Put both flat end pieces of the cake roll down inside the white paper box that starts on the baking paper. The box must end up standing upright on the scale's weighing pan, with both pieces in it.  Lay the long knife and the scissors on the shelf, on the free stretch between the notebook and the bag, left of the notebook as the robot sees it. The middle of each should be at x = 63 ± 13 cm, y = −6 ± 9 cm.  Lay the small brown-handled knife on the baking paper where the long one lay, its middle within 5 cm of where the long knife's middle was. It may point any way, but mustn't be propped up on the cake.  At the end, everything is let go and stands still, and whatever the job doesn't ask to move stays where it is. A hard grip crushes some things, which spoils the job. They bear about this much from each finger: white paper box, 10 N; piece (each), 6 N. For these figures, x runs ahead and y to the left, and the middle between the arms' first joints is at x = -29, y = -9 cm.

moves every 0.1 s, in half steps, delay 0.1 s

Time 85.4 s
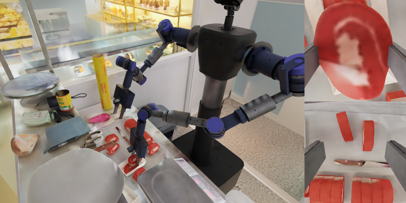C535 R449680472468591474437500577059e480662559 L476725426482598491455500589061e572640405

hold
hold
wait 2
L500504500
L501506498
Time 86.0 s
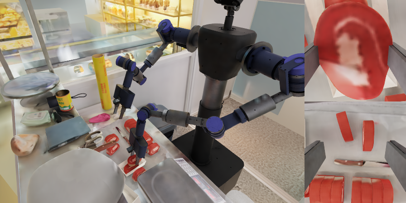C535 R449680472468591474437500577059e480662559 L475725425482598491454500589061e572640405

L500506500
L500504500
L500504500
L498504499
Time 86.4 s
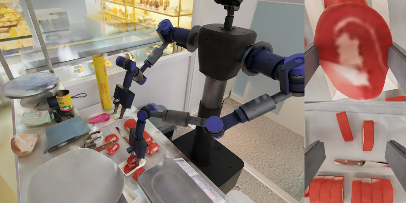C535 R449680472468591474437500577059e480662559 L475726425482598490453500588061e571639405

L498504499e500494490
L500506500e498494489
L499504497
L501502498502498501529
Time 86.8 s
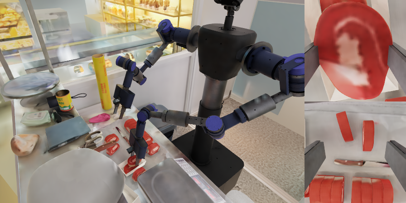C535 R449680472468591474437500577059e480662559 L475727426482598491454500589061e571639405

L500500500502498501529
L501500498500500500512
hold
hold
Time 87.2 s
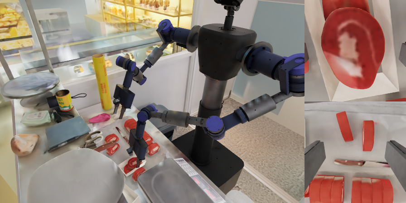C535 R449680472468591474437500577059e480662559 L475727425482598491453499588090e571639405

hold
L498500499500494500500
L498498499500488500500
L498496499500480500500
L499496502500476500500
L499496502500482500500
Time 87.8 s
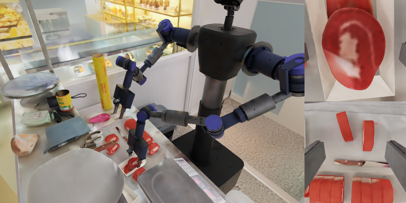C535 R449680472468591474437500577059e480662559 L475727425483598489443499582090e571638406

L499496502500486500500
L500498500500492500500
hold
Le495492497
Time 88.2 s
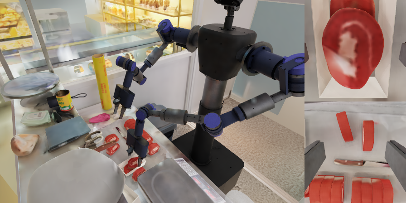C535 R449680472468591474437500577059e480662559 L475727425484598488436499577090e570637408

Le495492497
hold
hold
hold
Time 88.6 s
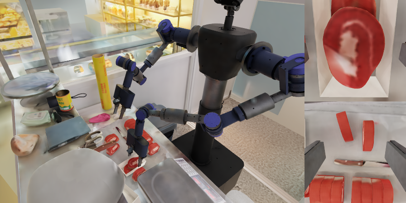C535 R449680472468591474437500577059e480662559 L475727425484598488436499577090e569637408

hold
hold
hold
hold
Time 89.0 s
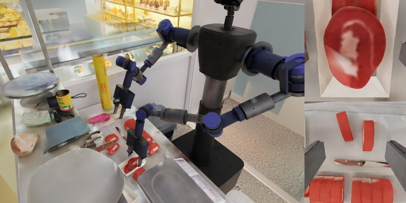C535 R449680472468591474437500577059e480662559 L475727425484598488436500577090e569637408

L497502501
L497502501
L498504499
L497504501498502499500
L497504501
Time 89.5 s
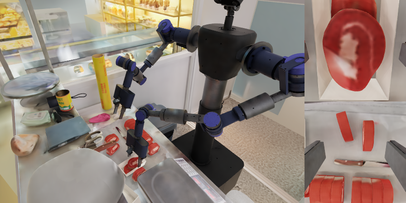C535 R449680472468591474437500577059e480662559 L475727425485598487436500577090e569636409

L498504503
L499504502
L499504502e495490497
L497504501e495488497
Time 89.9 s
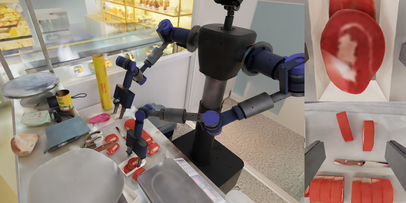C535 R449680472468591474437500577059e480662559 L474728426485598487436500577090e568636410

L497502498500502500500
L497504501
hold
L500502500
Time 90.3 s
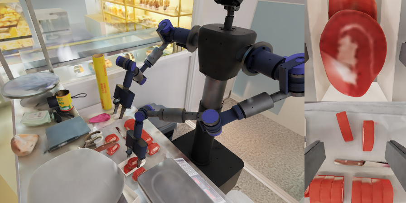C535 R449680472468591474437500577059e480662559 L474729425485598487436500577090e568634410

L499504502
L498504499
L500504500
L500504500
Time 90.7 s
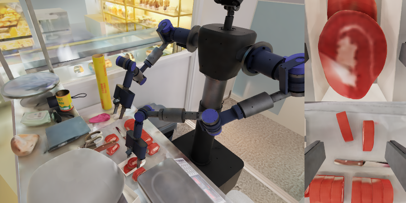C535 R449680472468591474437500577059e480662559 L473729425485598487437500577090e567634411

L497506501
L497506501e494490501
L500504500e495490497
L499502497
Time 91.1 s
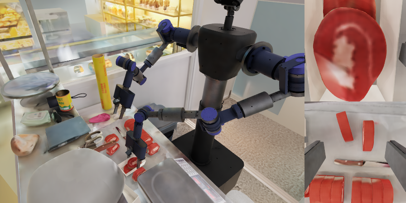C535 R449680472468591474437500577059e480662559 L473731426485598487437500578090e567633413

L498502499
L498504499
L498504499
L500504500
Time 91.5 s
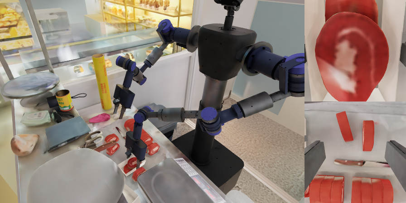C535 R449680472468591474437500577059e480662559 L473731425485598487437500577090e567633413

L499506502
L500506500
L500504500e496492499
hold
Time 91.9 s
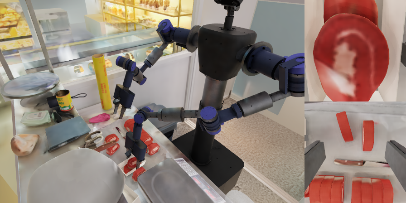C535 R449680472468591474437500577059e480662559 L473732425485598488437500578090e567633414

hold
hold
hold
hold
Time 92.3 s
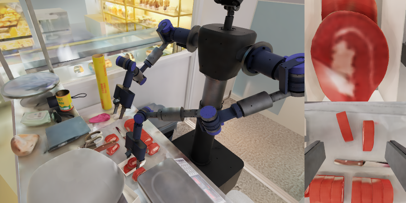C535 R449680472468591474437500577059e480662559 L472732425485598487437500578090e566632414

hold
L500500500500500500492
L500500500500500500492
hold
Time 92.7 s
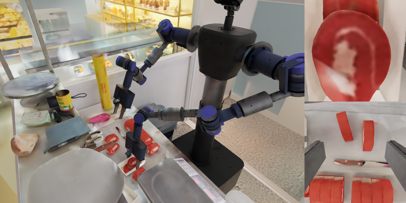C535 R449680472468591474437500577059e480662559 L473732425485598487437500578084e566632414

hold
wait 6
L499474502
L499448502
L502422494
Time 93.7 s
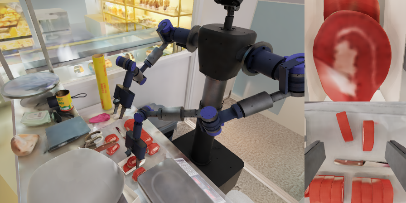C535 R449680472468591474437500577059e480662559 L472727426485598488437500578084e566630408

L507406490
L521408473
L535414463
L548426450
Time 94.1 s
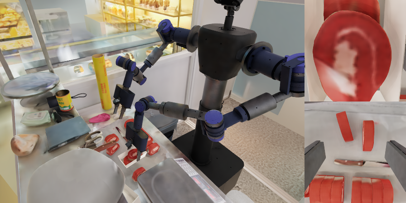C535 R449680472468591474437500577059e480662559 L477708421485598488437500578084e568625393

L557436444
L553448447
L546454454
L524476475
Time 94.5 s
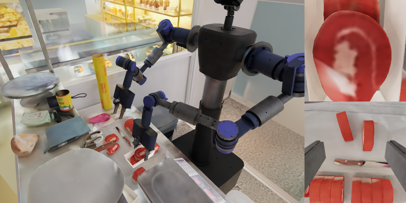C535 R449680472468591474437500577059e480662559 L488695411484598487437500578084e573624377

L506496492
hold
hold
L507502497e507510497
L529510486501504498500e527534485
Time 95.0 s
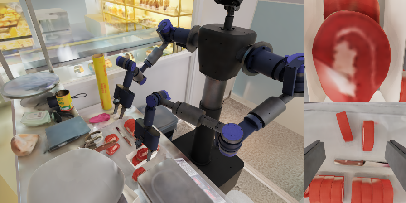C535 R449680472468591474437500577059e480662559 L489694410484598487437500578084e578626372

L557520469504506498500e555562469
L580524446504504498500e581582458
L593520423e599590458
L597514406500498500500e608584462
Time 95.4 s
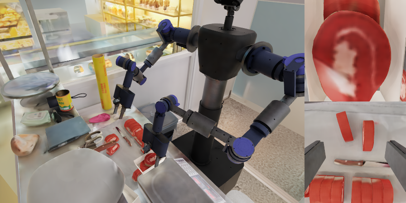C535 R449680472468591474437500577059e480662559 L505698399484598490440499580084e591639366

L595508403499494502500e607570466
L581502412497494501500e589552476
L553502444497496501500e555530487
L521502480e522510496
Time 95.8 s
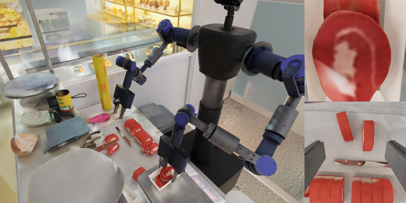C535 R449680472468591474437500577059e480662559 L520698382484598488437499578084e607650361

L505502496
hold
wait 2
L500510500
L498522499
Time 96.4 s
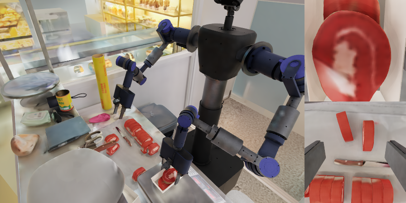C535 R449680472468591474437500577059e480662559 L521699381484598488437500578084e610652361

L500526500
L500524500
L500520500
L500516500
